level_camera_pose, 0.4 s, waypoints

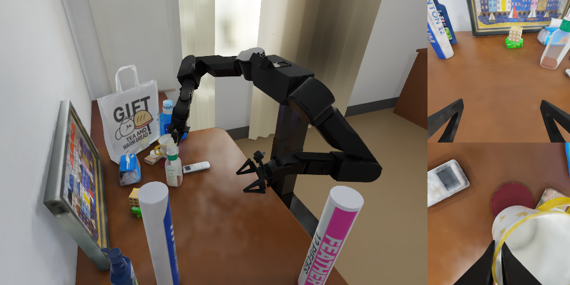R -183 731 1057, -18 97 -17, -98 -16 14, 7. L 110 678 730, -92 35 -17, -19 -2 98, 93. Base. Camera 826, 0 56 83, 100 0 0
R454683514482597483402484514007 L528669433408535483481498598093 B500500500

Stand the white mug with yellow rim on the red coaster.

R455682514482597482402484513000 L528669433408535483481498598095
